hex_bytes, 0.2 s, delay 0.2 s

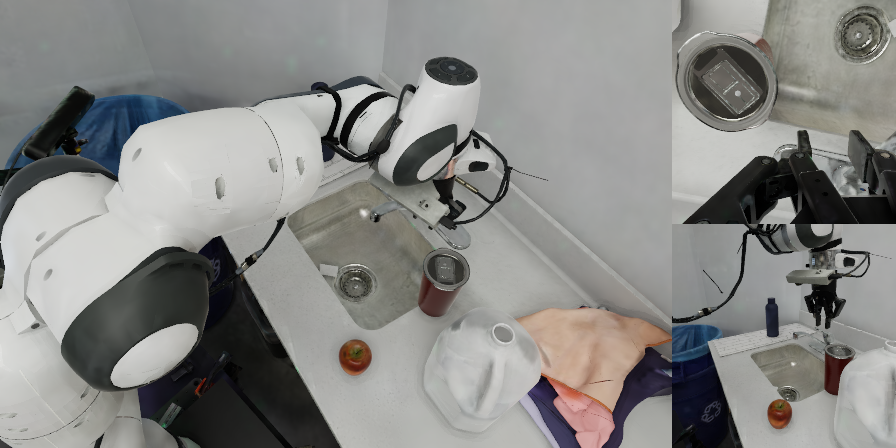R 172 672 530, 7 99 8, -71 -1 70, 34. Camera 874, 0 79 61, 100 0 0

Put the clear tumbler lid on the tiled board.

82873382A7FC85788AB94
